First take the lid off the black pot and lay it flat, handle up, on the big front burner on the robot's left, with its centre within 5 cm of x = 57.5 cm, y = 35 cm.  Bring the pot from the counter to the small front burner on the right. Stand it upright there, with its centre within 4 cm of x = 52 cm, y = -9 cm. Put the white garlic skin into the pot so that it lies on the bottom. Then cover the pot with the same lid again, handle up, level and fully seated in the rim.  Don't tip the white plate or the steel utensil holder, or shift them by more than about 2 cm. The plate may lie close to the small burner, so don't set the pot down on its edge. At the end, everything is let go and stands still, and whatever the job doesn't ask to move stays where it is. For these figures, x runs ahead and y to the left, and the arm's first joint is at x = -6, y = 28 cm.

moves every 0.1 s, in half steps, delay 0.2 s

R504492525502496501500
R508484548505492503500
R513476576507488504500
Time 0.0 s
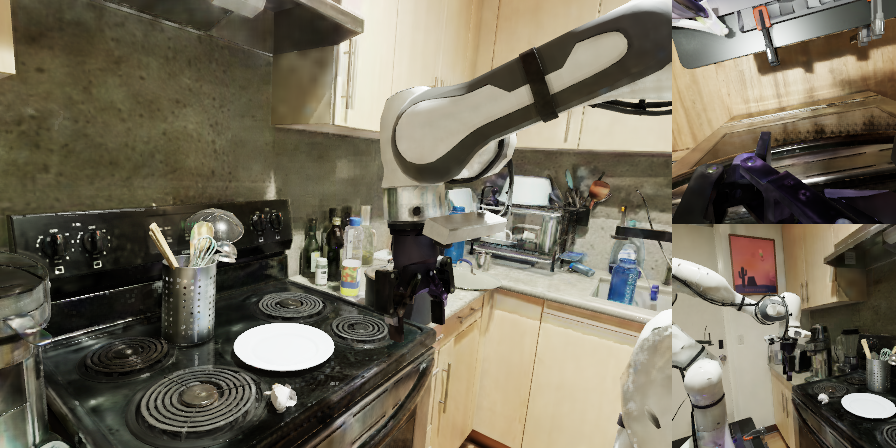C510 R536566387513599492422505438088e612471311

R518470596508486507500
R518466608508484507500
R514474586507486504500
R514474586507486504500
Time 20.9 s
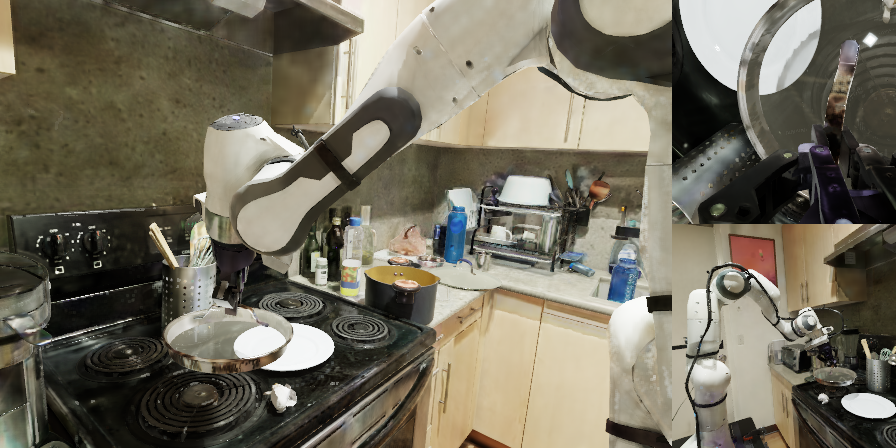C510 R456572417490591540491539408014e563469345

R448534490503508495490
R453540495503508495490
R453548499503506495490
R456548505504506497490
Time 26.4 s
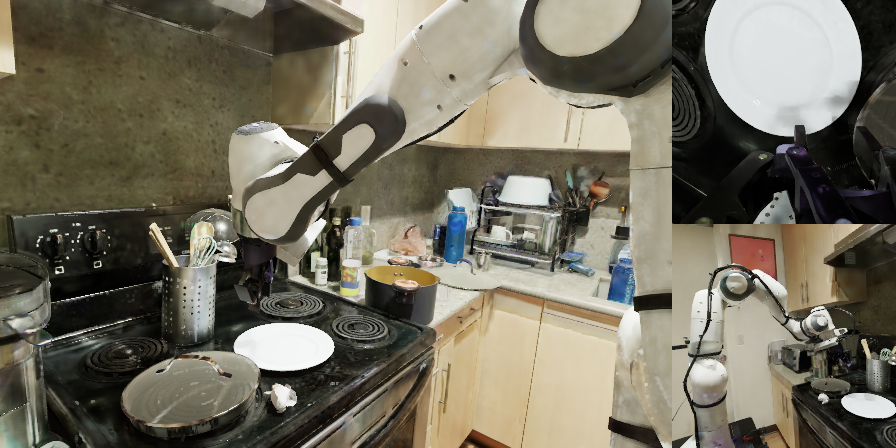C510 R470573438498593536470534411041e562470350

R553488552491506511500
R543490542494504511500
R544488549494504511500
R543488551494506511500
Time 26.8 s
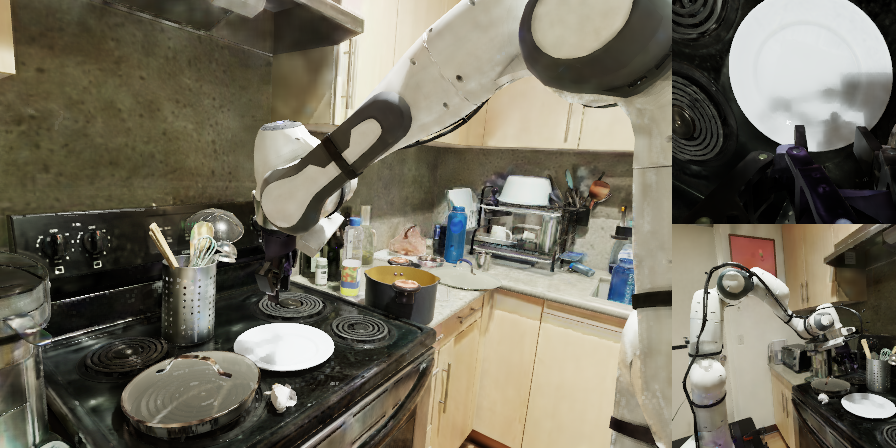C510 R479572447498594533464530412041e564470352

R547488560494508511500
R537490550495504509500
R539492553495506509500
R539494558493506508500
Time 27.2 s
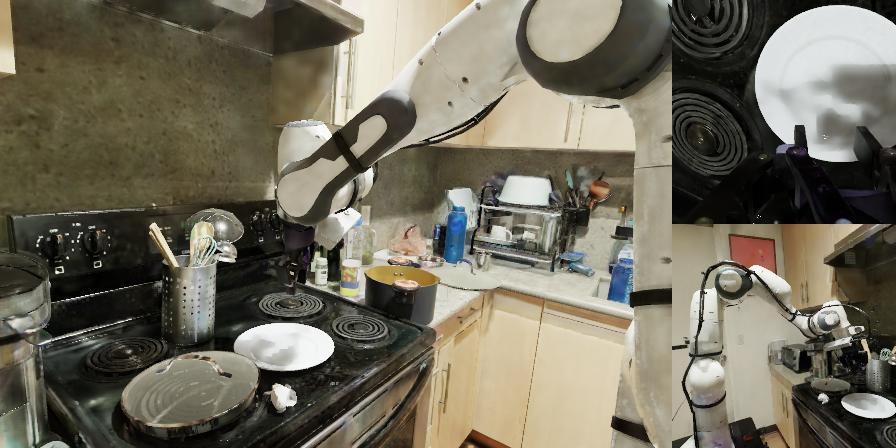C510 R487570456497595531458527413041e566470354

R545496568493508508500
R534500558494506506500
R537502561494506506500
R539504562494506506500
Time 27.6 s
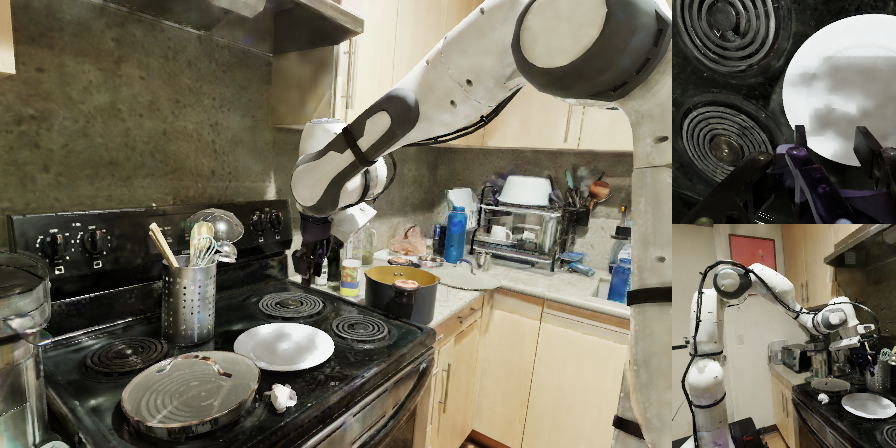C510 R493569464496595530454525415041e567471356

R544504570493506505500
R536504559494504503500
R536504563495504504500
R537506566494506506500
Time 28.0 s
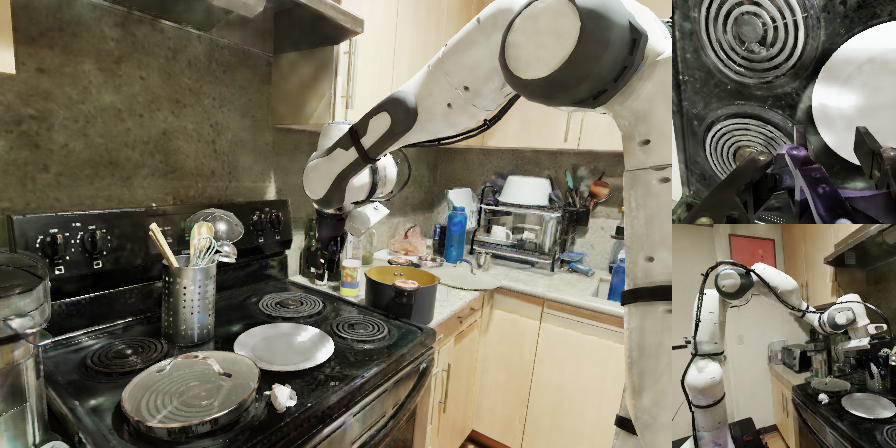C510 R501569473496596528449522417041e566472359

R544506574494506506500
R537506561495504504500
R537508566495504504500
R538508569494506506500
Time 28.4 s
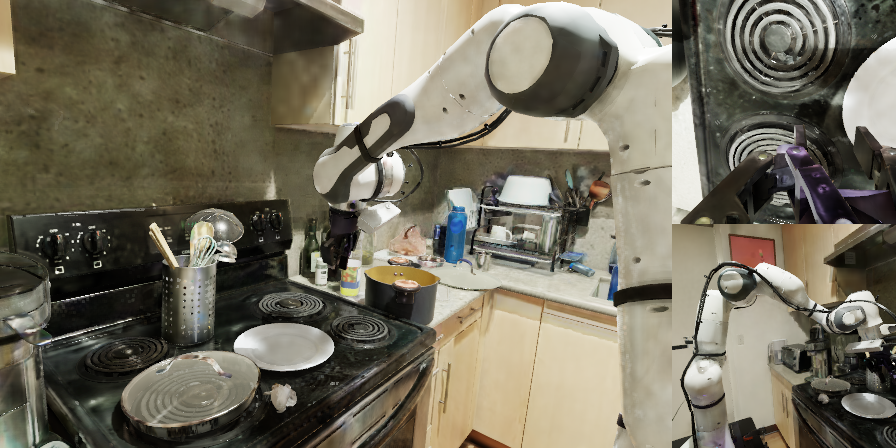C510 R508569482495596526445520418041e565474363

R543510576494508506500
R533508564495506504500
R536510568495504504500
R535510569495504504500
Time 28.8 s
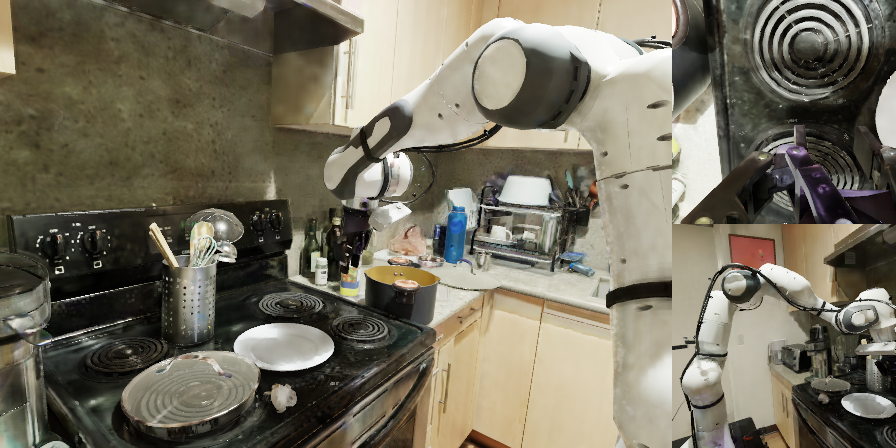C510 R515570491495597524441517421041e564477369

R542512578494506506500
R534510567497504505500
R537512570497506505500
R535512574497506505500
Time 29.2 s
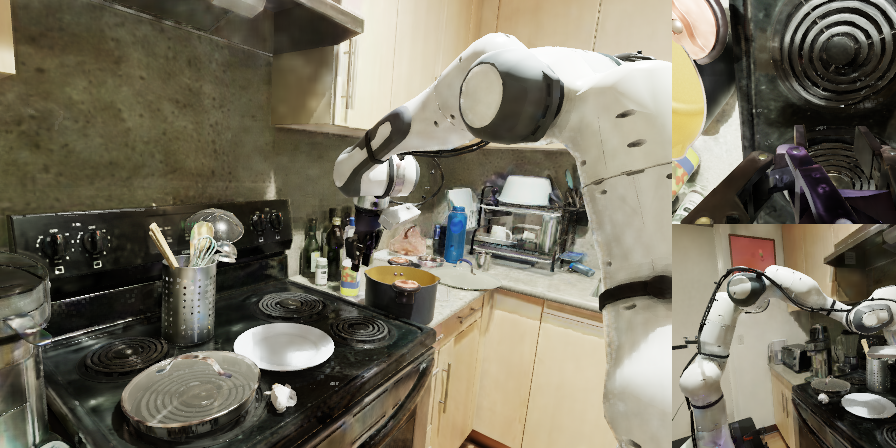C510 R523571500495597522438514423041e564480375

R540510581494506506500
R530508569497504505500
R530510569497504505505
R524510564497502505505
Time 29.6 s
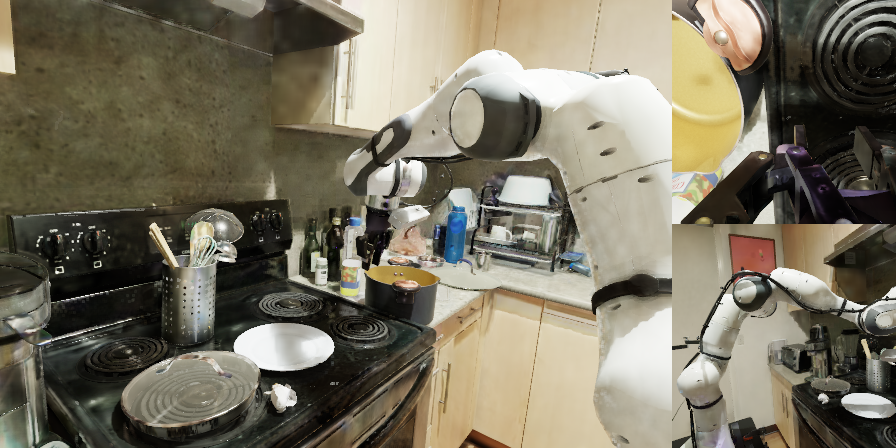C510 R531573510494598520433511427041e564486382

R519508561497502505500
R517508557499502506500
R511506550499500506500
R502506538
